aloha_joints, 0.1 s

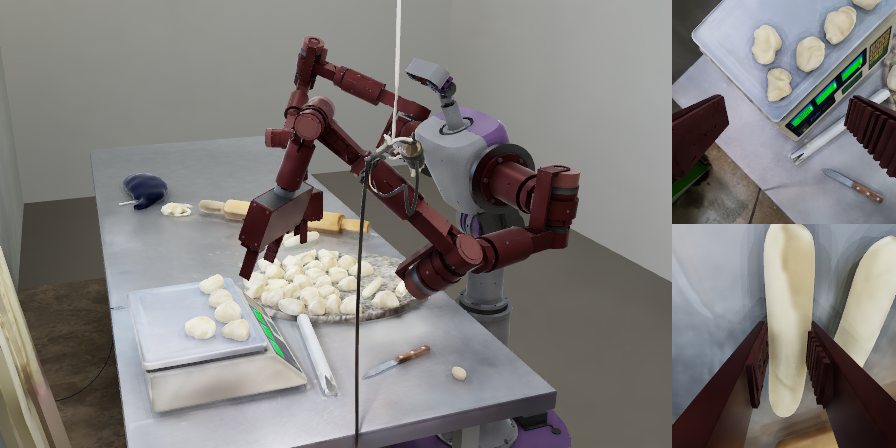R joints 49 51 -29 -110 105 72 45, 362 -313 25, 0 0 -100, 32 -95 0, 22. L joints -28 67 -45 -58 -72 110 14, 664 390 267, 26 -26 -93, -71 -71 0, 80. Camera 978 1677 827, -32 -88 -34, -94 34 0
[-0.482, 1.170, -0.788, -1.017, -1.250, 1.921, 0.241, 0.87, 0.858, 0.892, -0.512, -1.918, 1.840, 1.263, 0.782, 0.24]

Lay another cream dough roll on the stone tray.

[-0.487, 1.175, -0.786, -1.005, -1.248, 1.918, 0.239, 0.87, 0.882, 0.884, -0.500, -1.919, 1.862, 1.285, 0.772, 0.22]
